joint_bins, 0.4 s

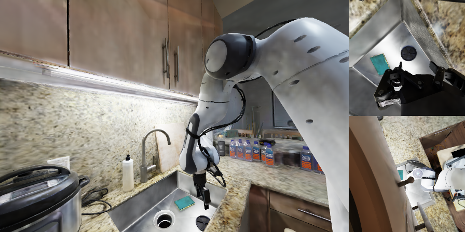R joints -3 22 -17 -141 7 159 -82, 421 -189 132, -11 -3 -99, -83 56 8, 89. Camera 111 324 587, 70 -71 1, -71 -70 -2

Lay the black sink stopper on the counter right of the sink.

120 145 137 132 128 144 120 255
